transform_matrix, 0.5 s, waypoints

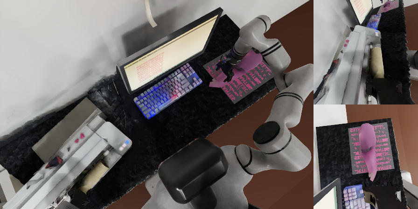R 295 -440 113, 0 1 -100, -99 12 0, 63. L 221 346 79, 49 -40 -77, -87 -33 -37, 41. Camera 127 49 934, 25 -17 -95, -55 -83 0
right matrix: -0.120 -0.993 0.000 0.295 -0.993 0.120 0.007 -0.440 -0.007 0.000 -1.000 0.113; gripper: 0.063
left matrix: 0.104 -0.866 0.489 0.221 -0.852 -0.331 -0.405 0.346 0.512 -0.375 -0.773 0.079; gripper: 0.041

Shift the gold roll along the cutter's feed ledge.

right matrix: -0.118 -0.993 0.000 0.295 -0.993 0.118 0.008 -0.439 -0.008 0.001 -1.000 0.113; gripper: 0.064
left matrix: 0.103 -0.866 0.488 0.221 -0.851 -0.331 -0.407 0.346 0.514 -0.374 -0.772 0.077; gripper: 0.054
